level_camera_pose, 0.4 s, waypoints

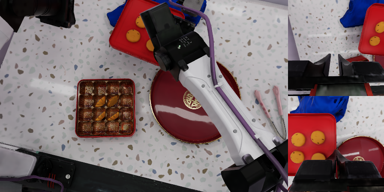R 94 595 288, 27 71 65, 92 0 -39, 2. L -200 532 331, 16 82 54, 96 0 -28, 24. Camera 735, 1 98 21, 100 -1 0
R524649322527571565592500461002 L450633333516582554596500472024

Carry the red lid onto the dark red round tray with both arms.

R512653316527572564593499462000 L467640334518589543593500462024
